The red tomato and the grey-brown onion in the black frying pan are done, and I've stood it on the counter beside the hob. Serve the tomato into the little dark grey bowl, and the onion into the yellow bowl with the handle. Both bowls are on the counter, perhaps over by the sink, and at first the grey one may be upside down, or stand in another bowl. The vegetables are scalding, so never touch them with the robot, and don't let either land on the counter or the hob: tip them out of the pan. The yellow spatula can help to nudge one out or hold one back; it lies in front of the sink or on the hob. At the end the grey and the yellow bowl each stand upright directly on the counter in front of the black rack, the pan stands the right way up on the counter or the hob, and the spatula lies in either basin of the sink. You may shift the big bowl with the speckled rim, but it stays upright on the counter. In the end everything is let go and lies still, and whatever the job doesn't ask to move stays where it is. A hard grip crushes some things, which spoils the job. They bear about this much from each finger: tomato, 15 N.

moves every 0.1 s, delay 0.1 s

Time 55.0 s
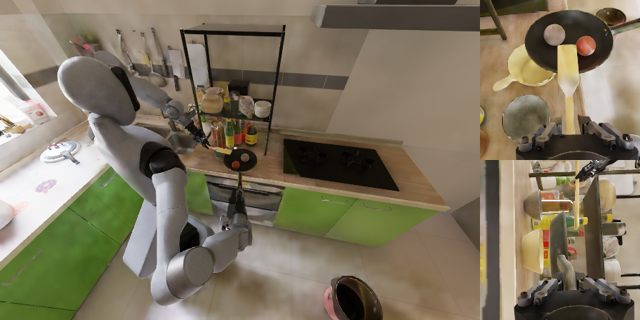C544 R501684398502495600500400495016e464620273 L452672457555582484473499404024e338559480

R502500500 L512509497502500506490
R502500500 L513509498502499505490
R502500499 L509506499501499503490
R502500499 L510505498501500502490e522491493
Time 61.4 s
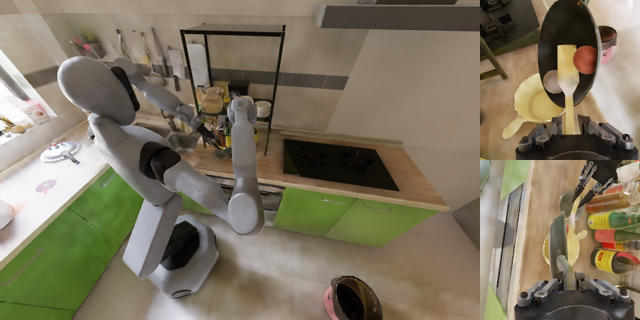C544 R501636429500584555500445584016e508611307 L470676461567571478456513411024e349568487

R507498501 L498503497
R507499499 L499501497
R507499499 L499501498
R507499499 L499501498
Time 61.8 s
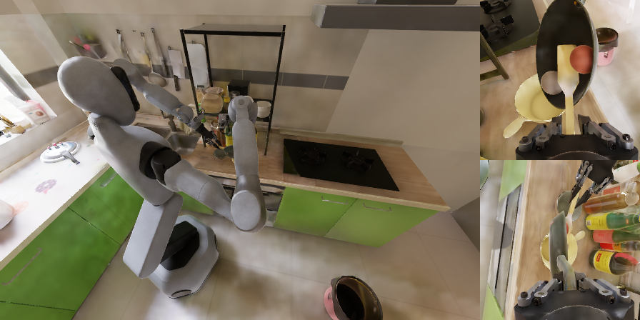C544 R501636430500584555501445584016e510611309 L470676462568570478457513411024e348569487

R507499499 L499501498
R505500499 L500501498
R504500499
R502500499
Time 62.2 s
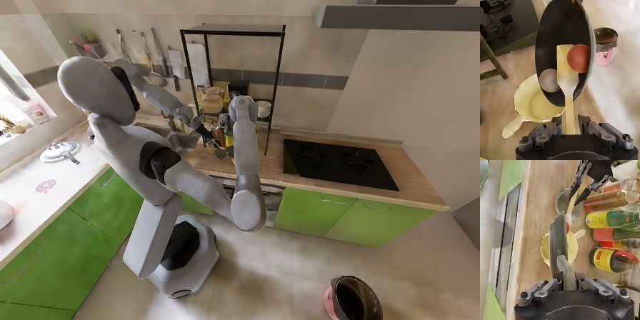C544 R503636430500584554501446584016e510611309 L470677461567570477457513411024e348569487

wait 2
R502500503 L500500506500500501490
R502501507 L500499512
R502501509500500499490 L500499517500500502490
R501501507 L501499516
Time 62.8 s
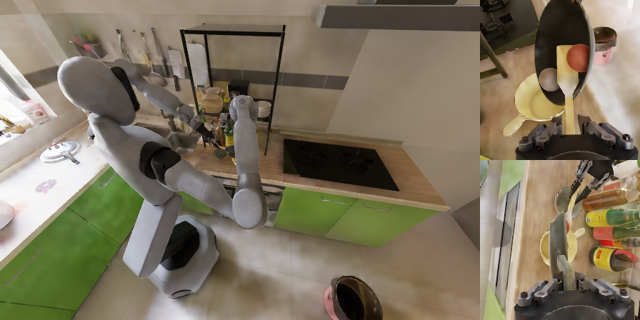C544 R503636431501584554501446584016e511611311 L470677463566571476456512411024e348569487

R500498507498500500490 L501498511
R499496509495500501490 L501499506501499498490
R498493508493500500490 L501499501500498497490
R499491506491500500490e503451515 L500500498500498496490
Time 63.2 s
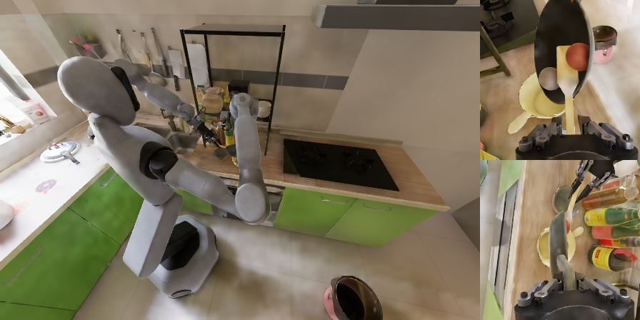C544 R504636434501585553501447585016e512608314 L470677465567571477456512411024e348569487

R501490504489501500490e500443516 L500501495500499497490
R504489503488501499490e496439517 L499501493500499497490
R506490504489502499490e494445518 L500501496501498496490
R504494506491501500490 L500501498501498497490
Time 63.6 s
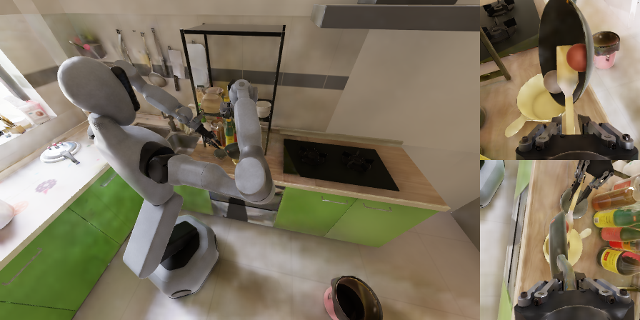C544 R503633437501591541501459591016e513591321 L470677463570568478458514410024e346571488

R501498506494500501490 L500501499500499498490
R500498506495500501490 L500501502500499498490
R499499506496500501490e491472510 L499501503
R499499506496500500490e489470509 L499501503500499499490
